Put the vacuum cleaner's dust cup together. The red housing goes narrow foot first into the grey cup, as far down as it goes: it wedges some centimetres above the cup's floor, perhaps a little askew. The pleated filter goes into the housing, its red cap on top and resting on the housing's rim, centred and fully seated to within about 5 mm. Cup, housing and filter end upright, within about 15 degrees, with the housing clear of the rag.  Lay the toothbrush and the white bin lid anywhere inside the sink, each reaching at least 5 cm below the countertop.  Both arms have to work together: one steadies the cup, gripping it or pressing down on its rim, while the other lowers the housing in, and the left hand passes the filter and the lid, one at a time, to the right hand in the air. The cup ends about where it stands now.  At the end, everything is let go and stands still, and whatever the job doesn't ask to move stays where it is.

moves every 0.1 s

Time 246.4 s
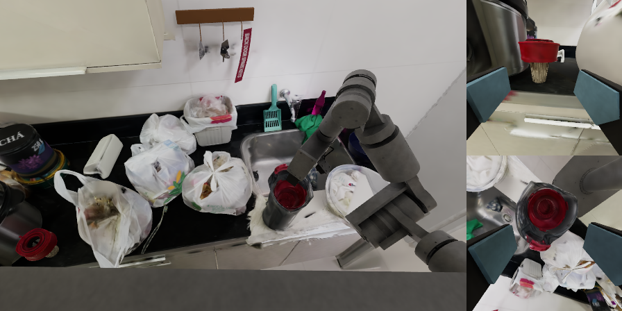C550 R550627343490599508435500424074e590598306 L361687285475502597597500525075e389625200 E500548

L485501503499501500500
L492501502
L496501501
hold
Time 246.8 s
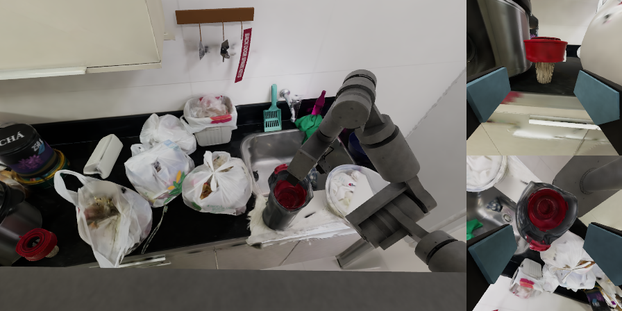C550 R550627343490599508435500424074e590598306 L358687286476503597597500524075e386625201 E500548

hold
hold
L499501503
L498502507
L497504516
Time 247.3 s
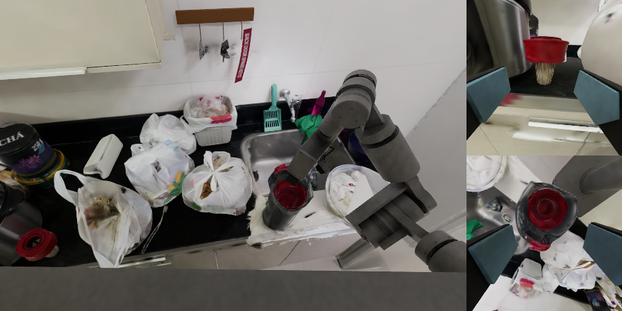C550 R550627343490599508435500424074e590598306 L357688288476503597597500524075e386625202 E500548

L495506523
L494506530
L493506534
L493504531
